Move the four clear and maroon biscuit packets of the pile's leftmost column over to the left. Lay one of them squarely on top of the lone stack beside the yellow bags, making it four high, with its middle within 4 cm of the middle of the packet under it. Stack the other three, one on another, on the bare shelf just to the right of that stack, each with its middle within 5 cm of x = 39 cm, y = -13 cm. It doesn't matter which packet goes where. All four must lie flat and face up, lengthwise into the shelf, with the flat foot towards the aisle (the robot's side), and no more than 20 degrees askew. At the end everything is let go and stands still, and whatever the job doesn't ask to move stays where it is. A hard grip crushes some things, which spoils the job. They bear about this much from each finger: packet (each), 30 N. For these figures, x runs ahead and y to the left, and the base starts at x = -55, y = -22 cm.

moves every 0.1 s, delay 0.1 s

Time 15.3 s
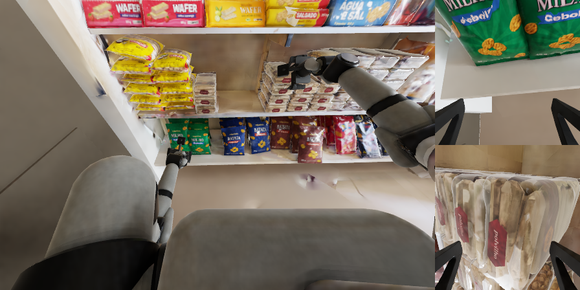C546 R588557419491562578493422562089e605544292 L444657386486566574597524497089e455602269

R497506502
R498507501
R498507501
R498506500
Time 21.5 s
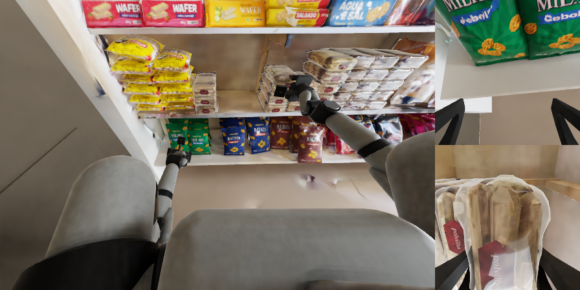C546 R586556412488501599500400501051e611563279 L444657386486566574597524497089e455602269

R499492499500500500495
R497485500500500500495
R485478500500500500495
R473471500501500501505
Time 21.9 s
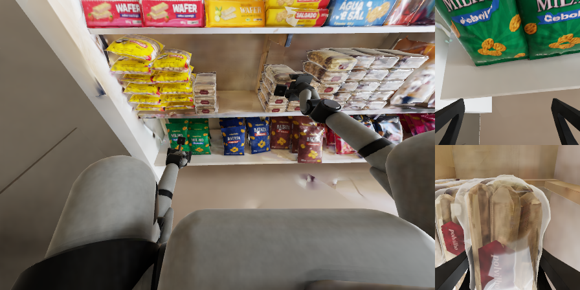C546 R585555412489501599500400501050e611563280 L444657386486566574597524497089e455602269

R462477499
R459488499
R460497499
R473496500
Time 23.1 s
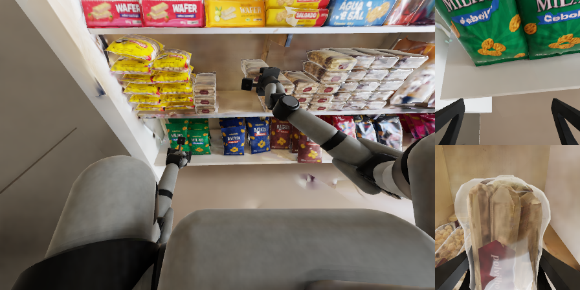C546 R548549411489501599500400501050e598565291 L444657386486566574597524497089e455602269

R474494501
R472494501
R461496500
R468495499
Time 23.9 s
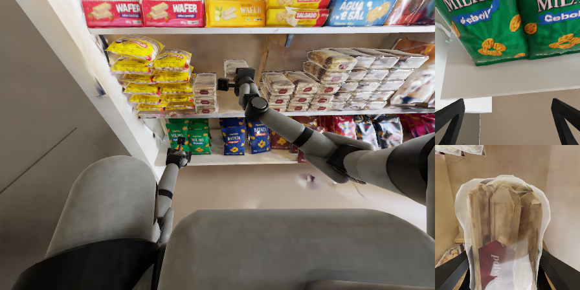C545 R524550414488501599500400501050e584565304 L443656388486566574597524498089e455602272

R472492499
R471493500
R462496500
R466495497
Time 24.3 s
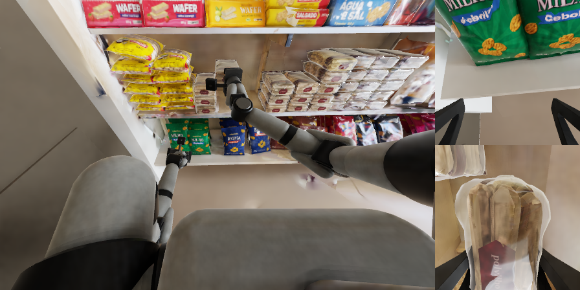C545 R512550414488501599500400501050e576565307 L443656388486566574597524498089e455602272

R470492498
R470493500
R467497500
R467495497
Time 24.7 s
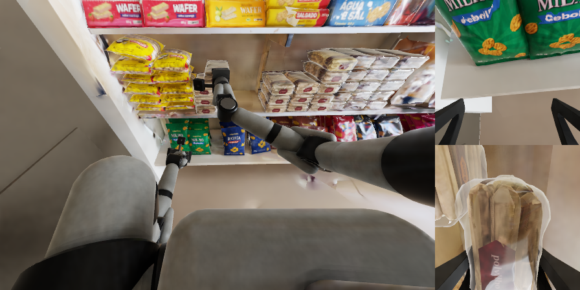C545 R501550414488501599500400501050e567564310 L443656388485566574597524498089e455602272

R481492498
R488496499501501500500
R489501500
R486503500
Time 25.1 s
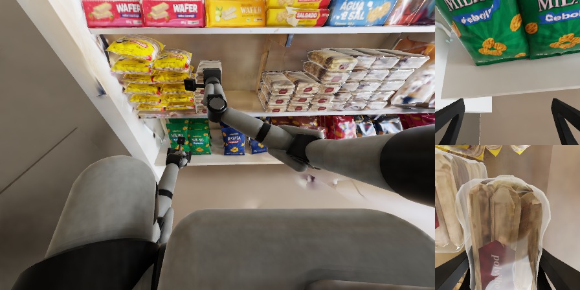C545 R493550413488502599501400502050e560563311 L443656388485566574597524498089e455602272

R486500498
R489499498
R491501499
R492502499
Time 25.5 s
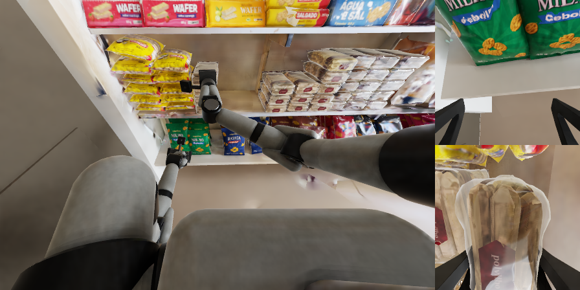C545 R489551413488502599501400502050e556563311 L443656388485566574597524498089e455602272

R491502498
R492501498
R495499498
R498498499
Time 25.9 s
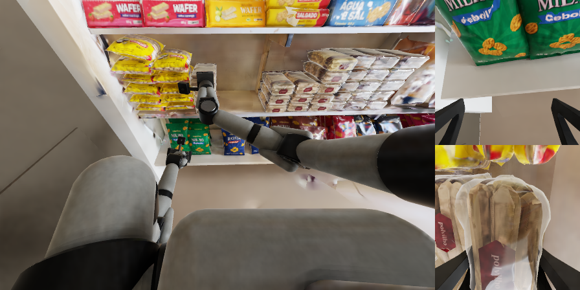C545 R487553413488502599501400502050e554563311 L443656388485566574597524498089e455602272

R499497499
R498497499
R499497499
R498498499
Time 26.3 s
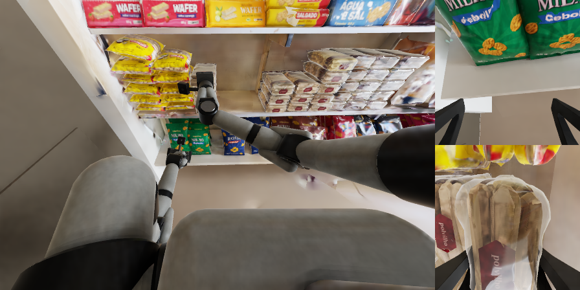C545 R487553413488502599501400502050e554563311 L443656388485566574597524498089e455602272

hold
hold
hold
hold
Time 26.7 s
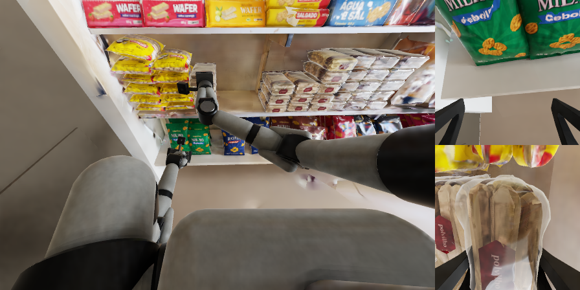C545 R486553413488501599501400501050e554564311 L443656388485566574597524498089e455602272

hold
R501506500
R502513500
R501513500
R501511501
R499504500500499499532
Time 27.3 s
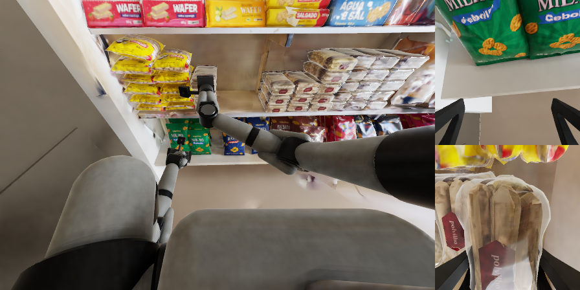C545 R487556413489500599501400500050e554565311 L443656388485566574597524498089e455602272

R498502500499499500532
R499502500499499500522
R499503501499499500505
R499503501
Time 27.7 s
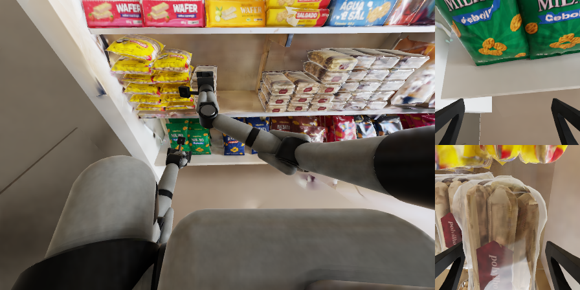C545 R487556413489499599501400499081e554565310 L443656388485566574597524498089e455602272

R500503501
R501503501
R500503486
R500503470
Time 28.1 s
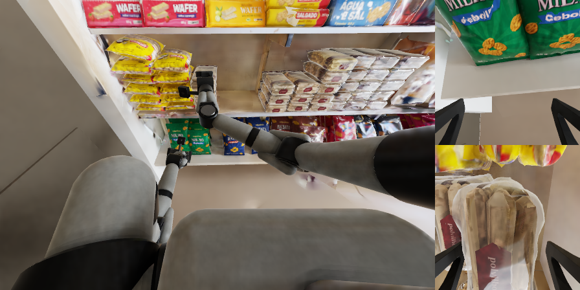C545 R486555412488499599501400499081e554566310 L443656388485566574597524498089e455602272

R500504477
R502502480
R503499473
R497498475
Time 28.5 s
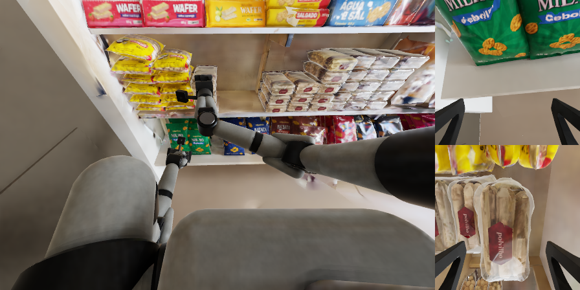C545 R486557401488500599501400500081e558566310 L443656388485566574597524498089e455602272

R495480492500501499500
R497465502500504500500
R495467512
R495477520
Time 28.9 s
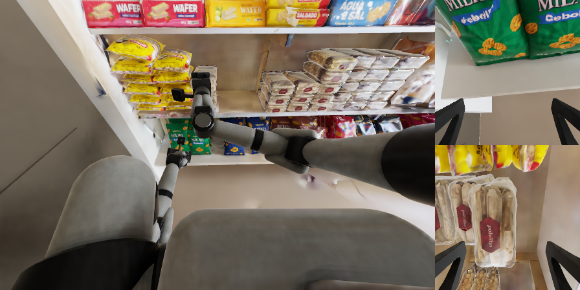C545 R484551398489501599500400501081e558563311 L443656388485566574597524498089e455602272

R502492528
R503500525
R500500516
R498500512
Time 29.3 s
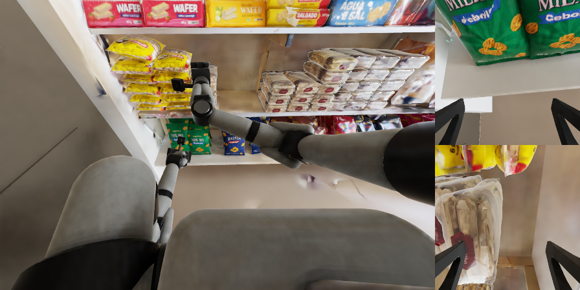C545 R484547407490500600500400500081e554560312 L443656388485566574597524498089e455602272

R499501512
R502501513
R501501511
R501501508
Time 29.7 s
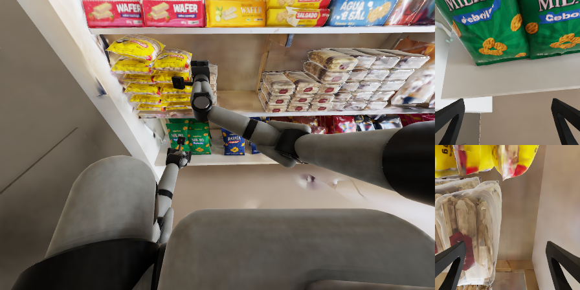C545 R484546411490500599500400500081e551559312 L443656388485566574597524498089e455602272

R501501507
R501501508
R501501509
R501501508
